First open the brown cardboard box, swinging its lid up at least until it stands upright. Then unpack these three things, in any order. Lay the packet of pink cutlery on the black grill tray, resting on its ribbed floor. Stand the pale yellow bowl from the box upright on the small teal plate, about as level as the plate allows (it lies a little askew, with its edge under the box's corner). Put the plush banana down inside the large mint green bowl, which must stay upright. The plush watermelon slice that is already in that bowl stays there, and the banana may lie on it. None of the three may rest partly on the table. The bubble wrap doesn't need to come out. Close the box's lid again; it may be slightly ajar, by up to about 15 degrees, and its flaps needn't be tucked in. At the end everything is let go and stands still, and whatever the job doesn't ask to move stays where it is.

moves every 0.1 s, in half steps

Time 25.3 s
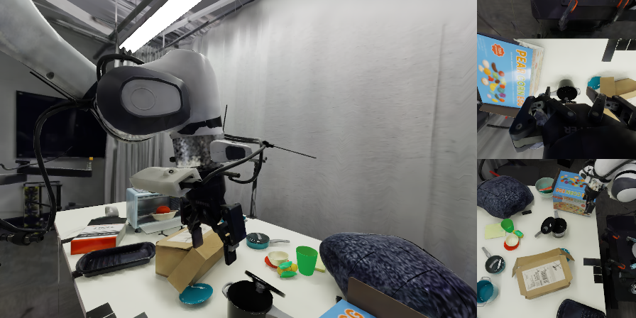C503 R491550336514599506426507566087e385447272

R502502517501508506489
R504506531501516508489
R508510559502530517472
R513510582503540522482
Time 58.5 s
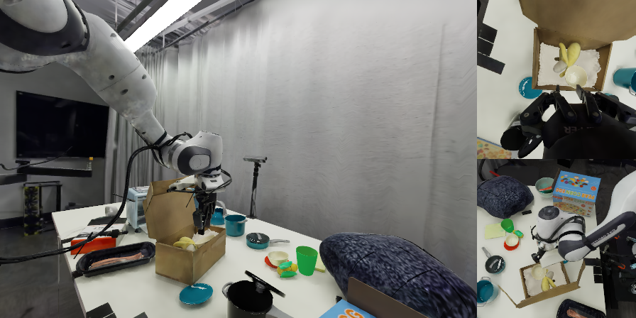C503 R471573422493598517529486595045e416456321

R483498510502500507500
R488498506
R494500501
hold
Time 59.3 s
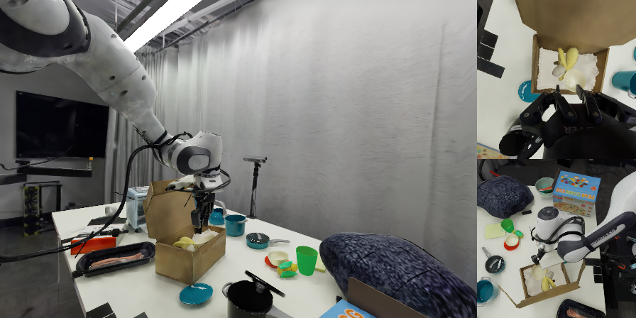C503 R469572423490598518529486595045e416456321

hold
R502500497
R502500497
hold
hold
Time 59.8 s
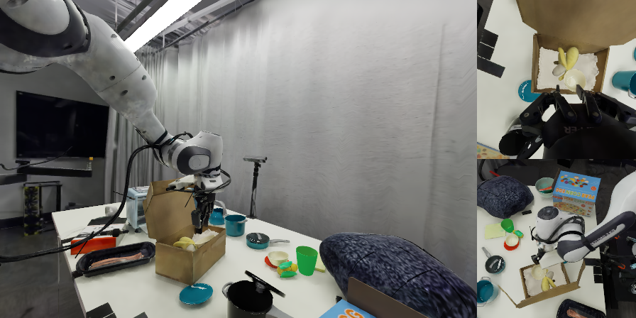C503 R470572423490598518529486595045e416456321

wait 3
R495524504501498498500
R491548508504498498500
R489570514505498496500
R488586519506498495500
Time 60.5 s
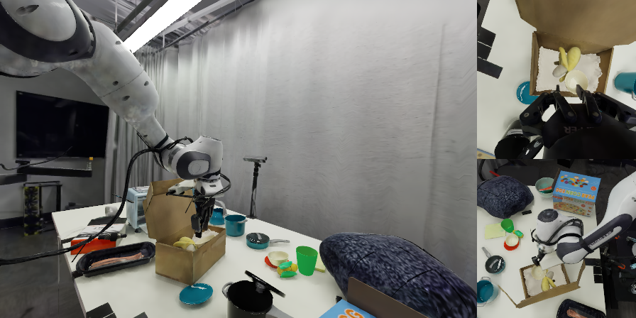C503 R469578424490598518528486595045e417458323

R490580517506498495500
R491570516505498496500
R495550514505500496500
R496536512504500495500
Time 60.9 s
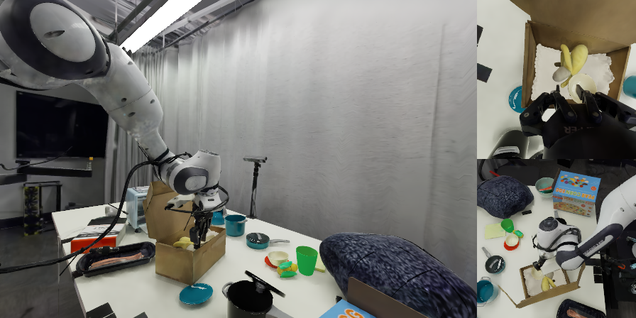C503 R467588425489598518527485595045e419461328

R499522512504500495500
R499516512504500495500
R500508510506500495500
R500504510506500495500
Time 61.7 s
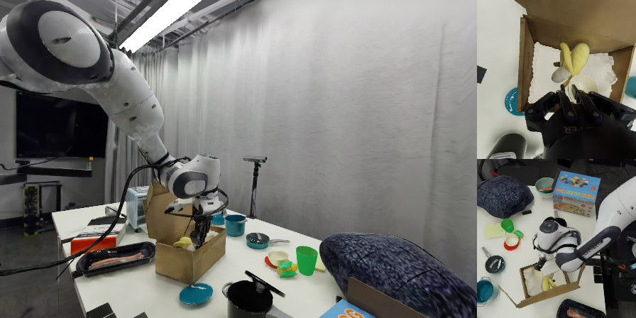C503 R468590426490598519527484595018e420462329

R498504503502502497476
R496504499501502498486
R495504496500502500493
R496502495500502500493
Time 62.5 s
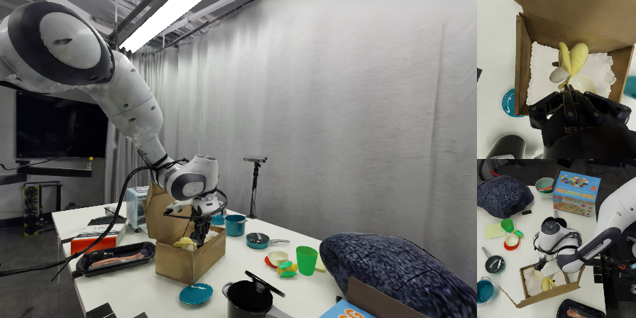C503 R468591427492597521527482595007e420462329

R498498496
R495474496
R494450498
R497414488500502503493
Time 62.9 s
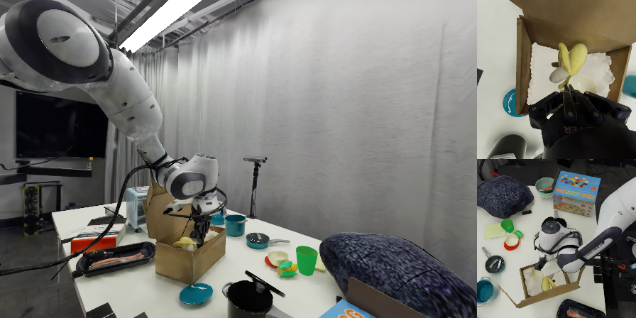C503 R467589427492597521528482594007e419461328

R501384476504506505493
R518376443507514510493
R532380411512524517493
R536412392516528519493
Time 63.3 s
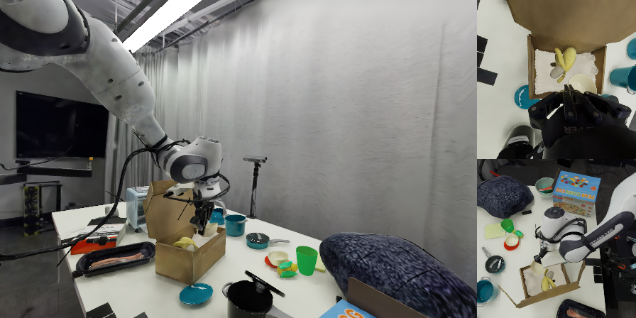C503 R470574422489596527538479590006e416455319

R534440385516526519493
R525462396515520516493
R516484402515518516493
R513494407515518516493
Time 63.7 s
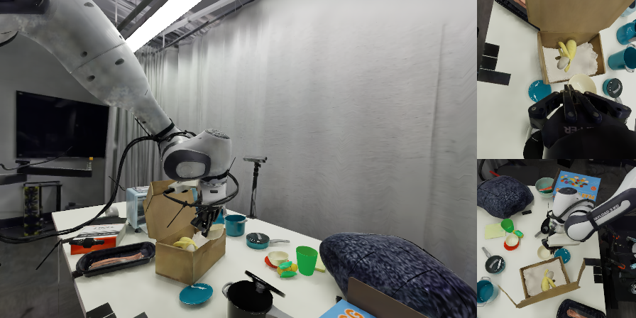C503 R475570406485592536553477581006e413451308

R514500408516518515493
R516506409518520513493
R516508409518520513493
R516510412519520512493
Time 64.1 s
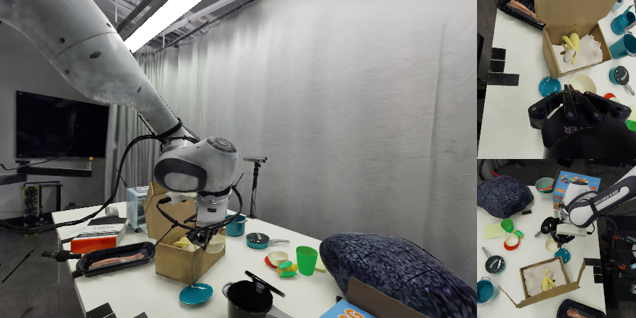C503 R477574393482588545565477572006e412449303

R506522419517518510493
R494534428517518508493
R489534444515514506493
R484536465510508503493
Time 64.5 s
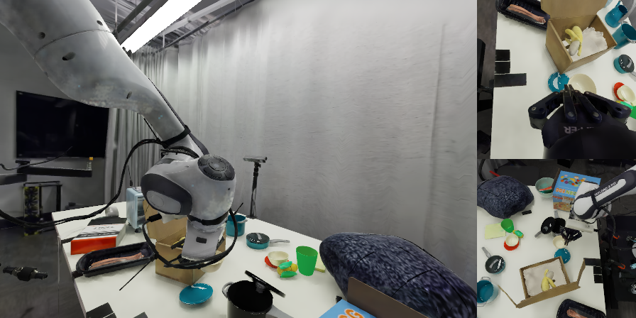C503 R475581382481583552575477563006e412448300

R484530481508504499493
R488526493505502496493
R492524501504500495493
R497520508504498495493
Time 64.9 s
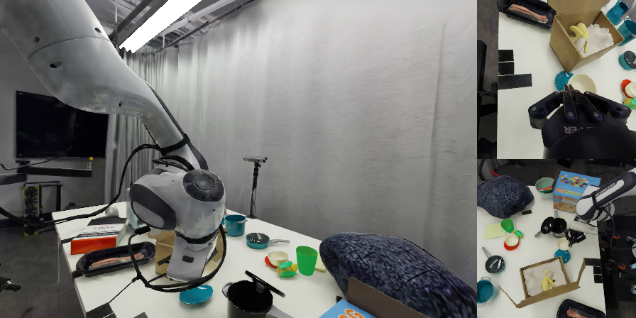C503 R470586378481582555577477560006e412448300

R500516513502498494493
R502514514502496494493
R504514515502496494493
R502514517502496494493
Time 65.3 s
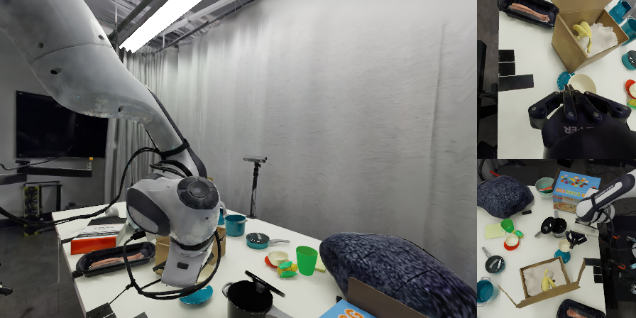C503 R468588378481581555577477559006e413449301

R504514515502496494493
R504512515502496494493
R508508516502496494493
R511502516500496493493
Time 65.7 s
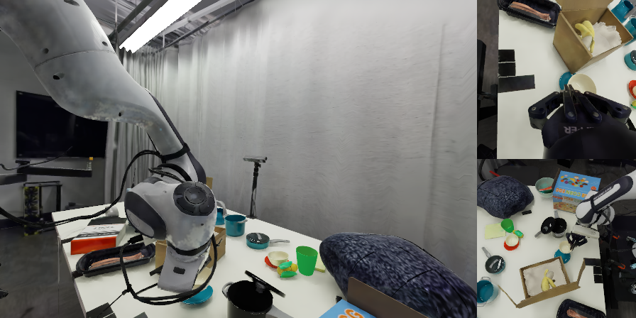C503 R467590378481581555577478559006e414449303

R514498515500496493493
R514496515502496494493
R514496515502496494493
R515496514502496494493
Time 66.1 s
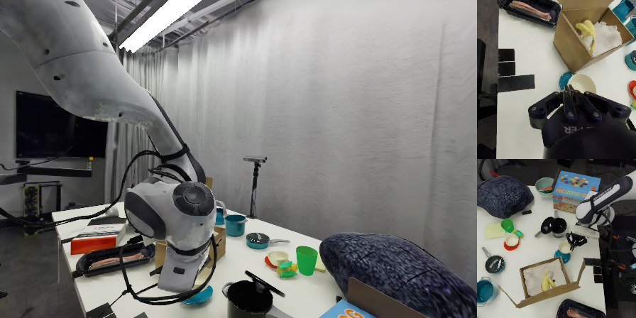C503 R467591378482582555577477560006e414449303

R515496514502498494493
R514496515
R512498511
R508502506
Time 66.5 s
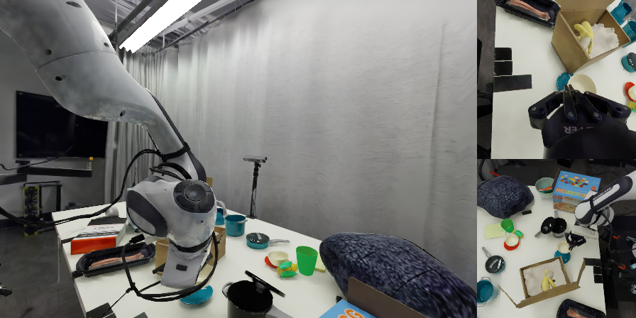C503 R468590380483581556576475560006e414449303

R504504501
R503504500
hold
hold
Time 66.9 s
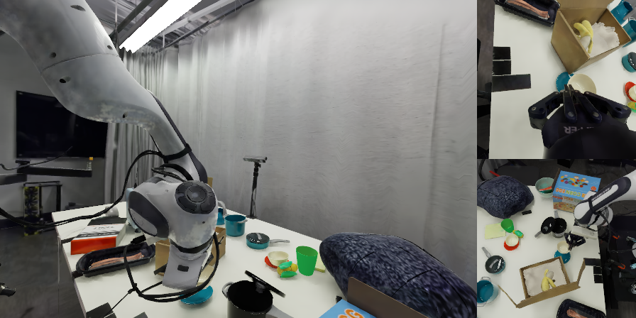C503 R469590380483582555576475560006e414450304

hold
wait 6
R494516508
R487536518
R483550522
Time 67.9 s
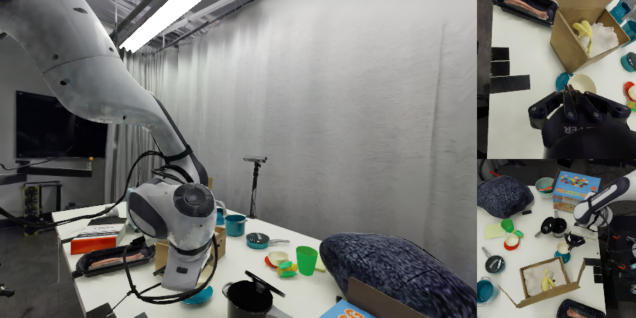C503 R468592381484581557576474559006e415450305

R481560526
R486556522
R491548518
R496536515
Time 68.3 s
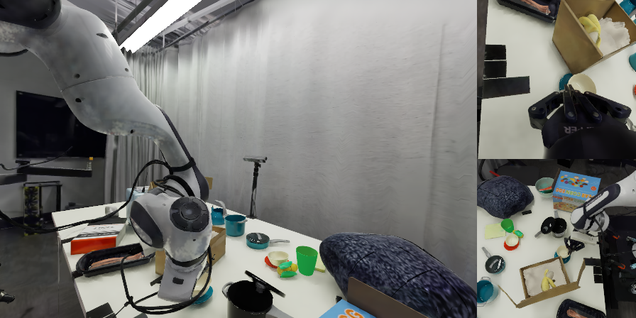C503 R466599383483581556576475560006e418453310

R499528512
R498518509
R498512509
R497506508
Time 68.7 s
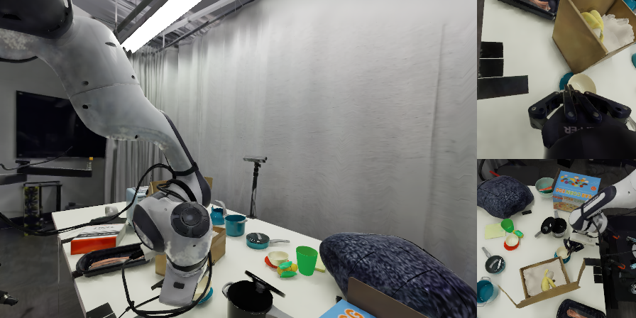C503 R466601384483581556576475560006e420454313

R495506506
R496506505
R496506505
R496506505499498502517
R498504503499498502517
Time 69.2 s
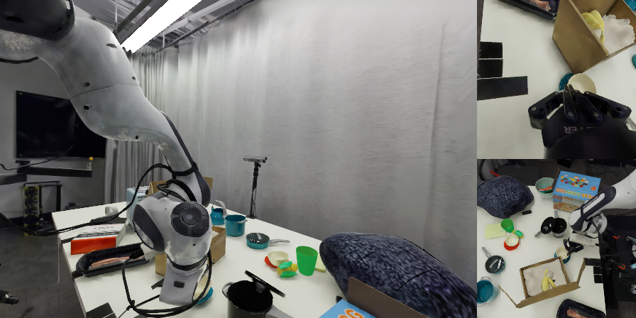C503 R466601385483581556576475560011e420454313

R500504500499500502517
R500502497499500502509
hold
hold
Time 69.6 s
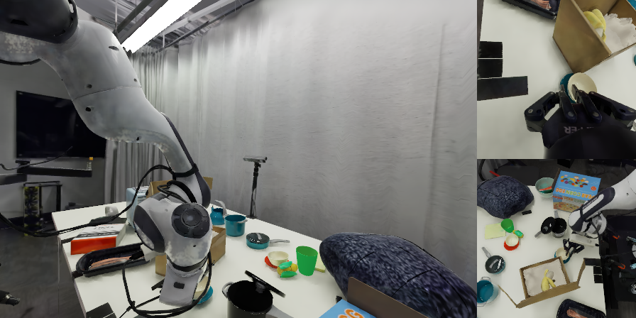C503 R466602385483581555576475560024e420454314

hold
hold
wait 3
R505478486
R508456473
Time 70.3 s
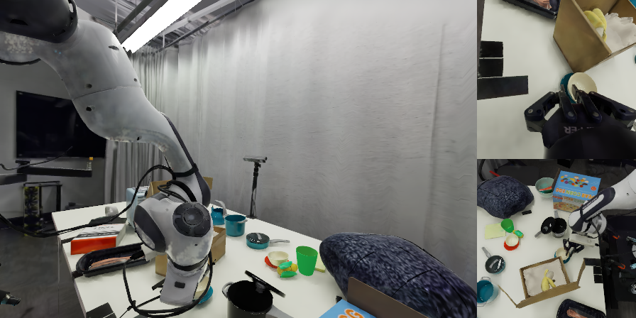C503 R466602384482582554575476561024e420454313

R515422474494502501500
R514392475489504502500
R506376502479506504500
R493398510484506505500
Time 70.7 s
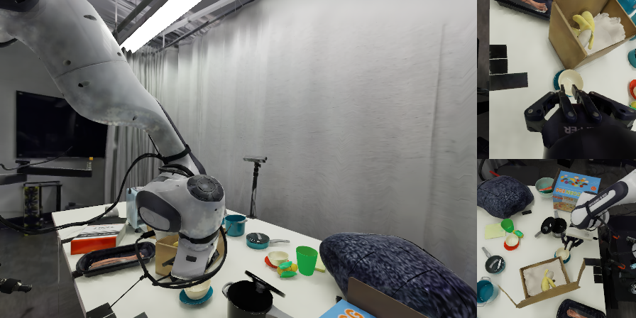C503 R472589383483586547576481562024e415450306

R489396532475506506500
R481414558468506509512
R481420588459508512512
R479438607460508513527
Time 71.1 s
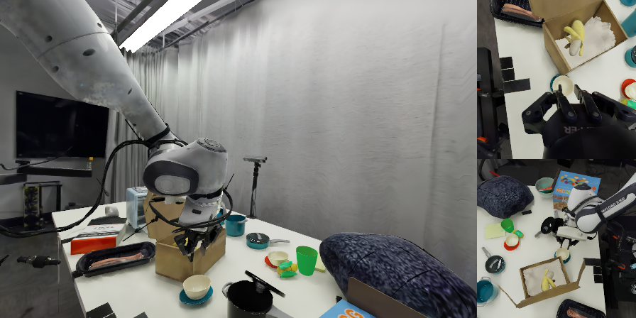C503 R471576390484593533579492561036e411448302

R480460610463508512518
R483484602466506512516
R488500599466506512525
R487506600466506512517
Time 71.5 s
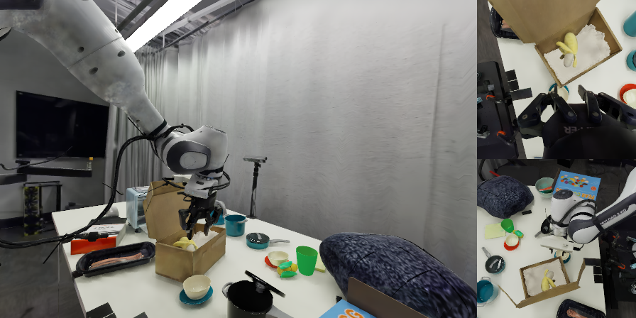C503 R469570405482597519581504558059e413451309

R488506599466504512516
R489506574474502511507
R489512567481500508505
R488518556484500508505
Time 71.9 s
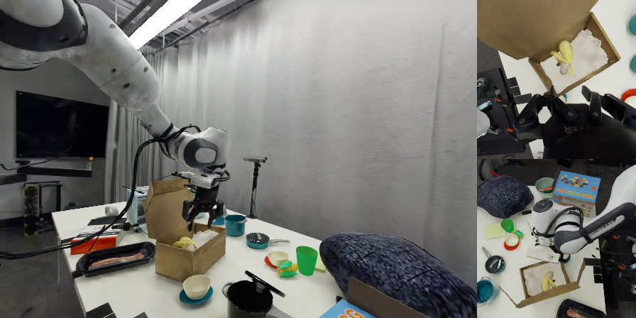C503 R468570416480598509583512555073e418456320

R484518551485500506505
R481516546487498508500
R481512538490498507500
R482512531491498506500
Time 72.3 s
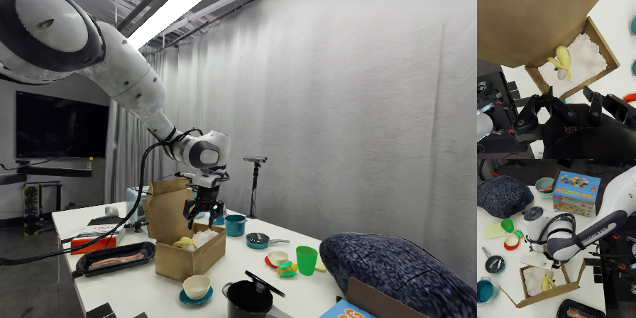C503 R467572422480598505583515553075e420460325

R482512524494498505500
R482512521494496505500
R480512520494496505500
R478512519494496505500
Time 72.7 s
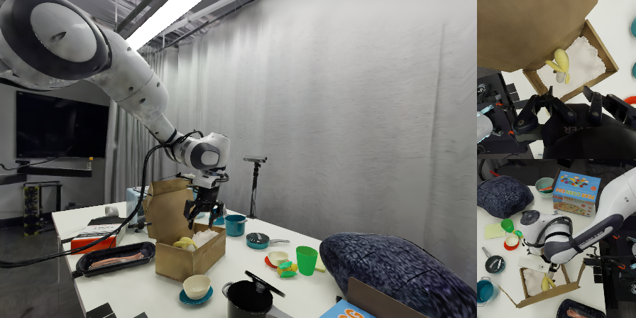C503 R467573425480598504583515553075e421462328

R480512517494496505500
R480508513494496505500
R482506507495496506500
R485504504495496506500
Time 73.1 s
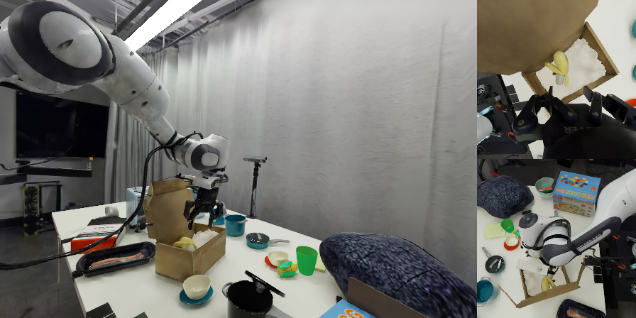C503 R466574427479598504583515553075e421463329

R484502501495496506500
R484502501496496505500
R484502501496496505500
R486502502496498505500
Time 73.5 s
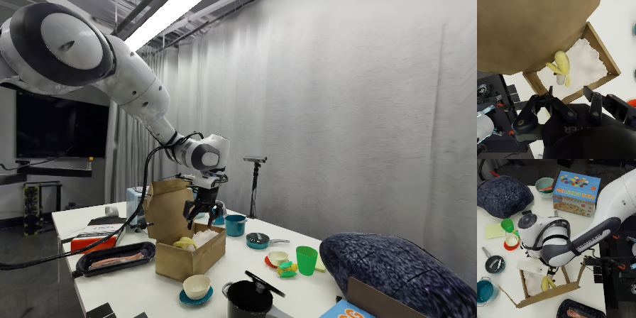C503 R465574427478598502583517554075e421463330

R489502502
R495502504
hold
hold
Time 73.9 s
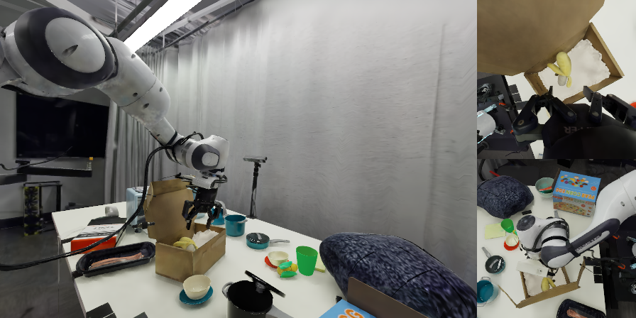C503 R464575427477597501582518554075e421464331

hold
hold
hold
hold
hold
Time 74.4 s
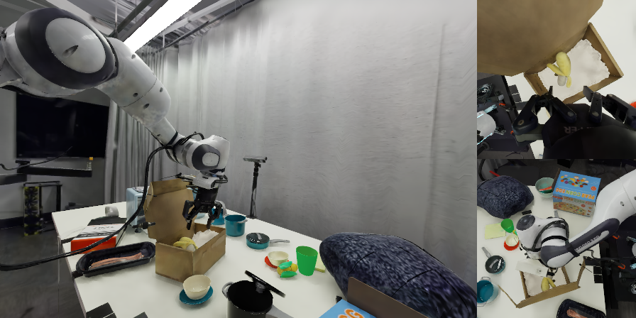C503 R465575427477597501582519554075e421464331

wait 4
R492522497504500498500
R487546498505502496500
R482568497506504495500
R481586498506504495500
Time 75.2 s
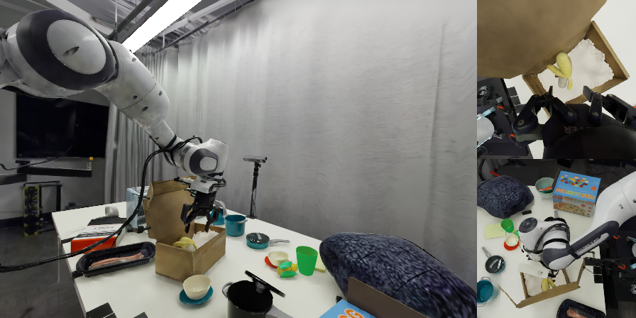C503 R463579427477597503583518553075e421464332

R481588498506504495500
R484584501505502496500
R489572502505502496500
R490560503505500496500
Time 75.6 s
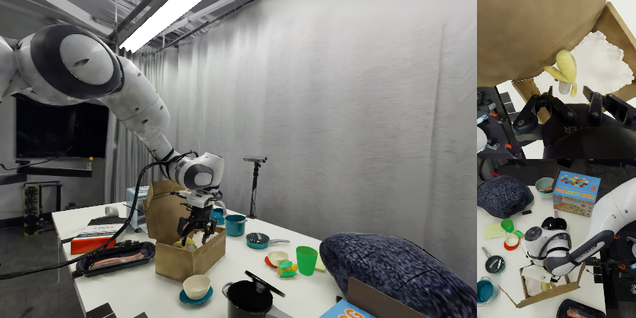C503 R461591427478597503584517551075e422467335

R492546504505500496500
R492538504505498496500
R492528504505498496500
R494522505505498496500
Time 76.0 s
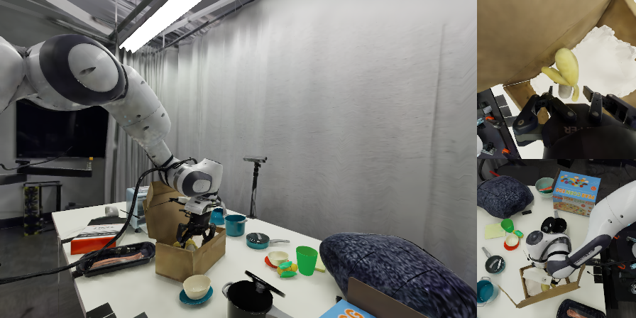C503 R460596427478598503584517551075e422469336

R495516504507498498500
R496510502507498498500
R496508502507498498460
R497506500504498498460
